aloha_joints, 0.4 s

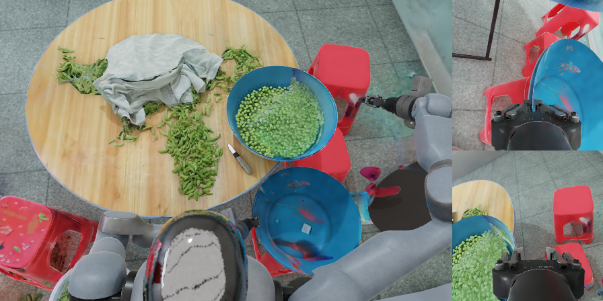R joints 54 38 -121 52 124 -32 -28, 693 -504 207, 60 27 -75, 5 -95 -30, 45. L joints 27 -76 66 -85 -109 -24 -42, 352 -165 -169, 48 -41 -78, 16 -83 53, 7. Camera -28 -30 1206, 44 1 -90, 6 -100 2
[0.470, -1.327, 1.147, -1.478, -1.907, -0.414, -0.734, 0.07, 0.944, 0.657, -2.106, 0.904, 2.158, -0.553, -0.493, 0.44]

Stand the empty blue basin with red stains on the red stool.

[0.486, -1.336, 1.144, -1.453, -1.908, -0.422, -0.708, 0.00, 0.944, 0.657, -2.106, 0.904, 2.158, -0.553, -0.493, 0.45]
